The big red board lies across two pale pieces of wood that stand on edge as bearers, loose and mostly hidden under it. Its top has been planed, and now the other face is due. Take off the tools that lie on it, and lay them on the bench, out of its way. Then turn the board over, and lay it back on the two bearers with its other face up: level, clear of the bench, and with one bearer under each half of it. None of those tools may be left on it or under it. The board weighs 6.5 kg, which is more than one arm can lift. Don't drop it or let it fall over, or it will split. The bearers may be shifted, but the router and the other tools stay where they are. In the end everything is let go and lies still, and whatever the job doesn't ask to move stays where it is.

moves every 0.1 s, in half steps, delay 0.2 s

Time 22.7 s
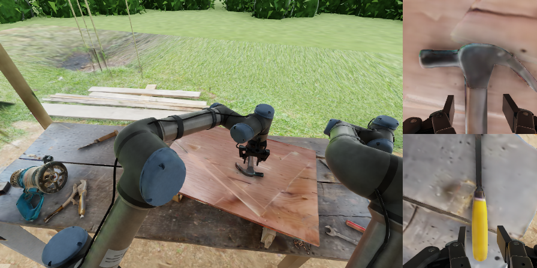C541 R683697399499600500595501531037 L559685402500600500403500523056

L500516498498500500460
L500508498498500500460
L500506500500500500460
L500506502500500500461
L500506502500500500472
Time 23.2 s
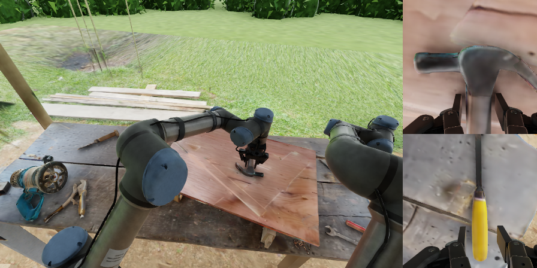C541 R683697399499600500595501531037 L560688401500600500403500523028

L500500500500500500472
L500500500500500500472
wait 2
L500488500
L500476500
L500464500
L502458502
L502470502
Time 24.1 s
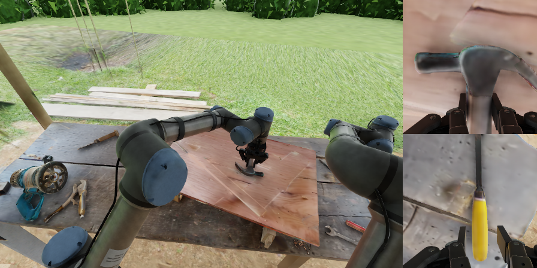C541 R683697399499600500595501531037 L560686401500600500403500523029

L502470502
L500468500
L500458502
L500460502
L502468502
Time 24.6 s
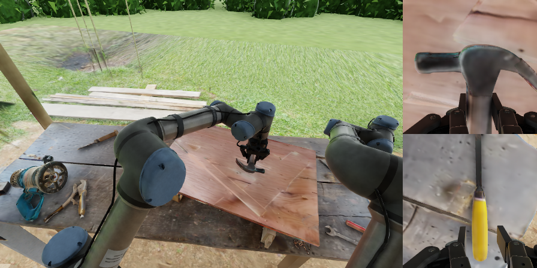C541 R683697399499600500595501531037 L560679401500600500403500523029

L500480502
L500490502
L500492500
L500494500
L500496500
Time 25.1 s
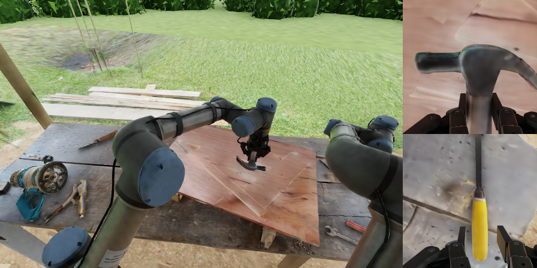C541 R683697399499600500595501531037 L560676401500600500403500523029

hold
hold
L489500515500494500490
L456502554500480500490
L404504609500456500490
L346506658500434500490
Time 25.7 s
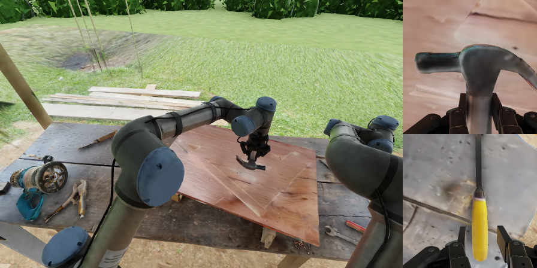C541 R683697399499600500595501531037 L557676404500600500402500519029

L291508689500414500490
L242512699500400500490
L320508628500432500490
L295510619500424500490
L252512617500410500490
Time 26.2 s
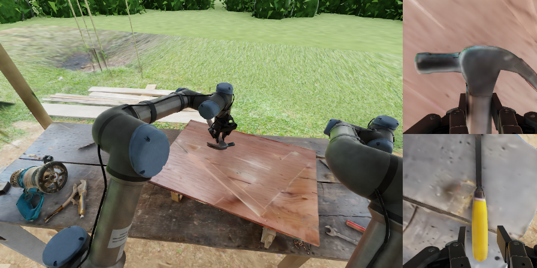C541 R683697399499600500595501531037 L512678443500600500409500458029

L274510605500420500490
L271510577500422500490
L243512560500412500490
L266512551500422500490
L285512527500426500490
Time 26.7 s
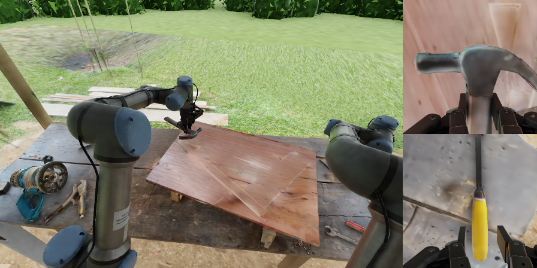C541 R683697399499600500595501531037 L460680463500600500452500412029

L280512510500424498490
L299512506498432500490
L333510491500442500490
L350510483500446500490
L322512477500436500490
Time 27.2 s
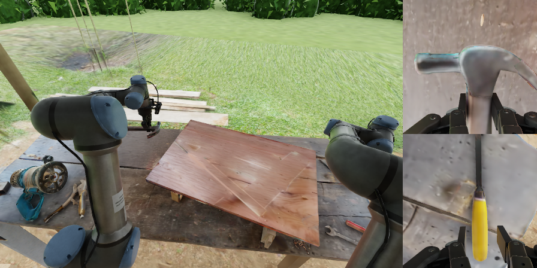C541 R683697399499600500595501531037 L418682466500600500501500400029

L396506482500462500490
L455504491500484500490
L489502498
L500502500
hold
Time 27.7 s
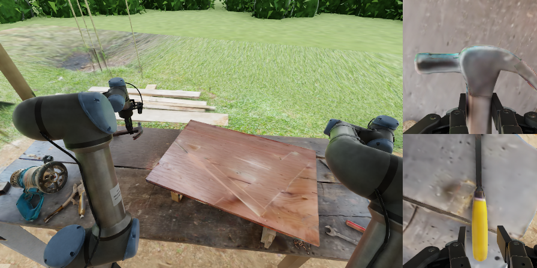C541 R683697399499600500595501531037 L393684463500600500530500405029

hold
L500514500
L500526500
L500536500
L502538498
L502538498
L502538498
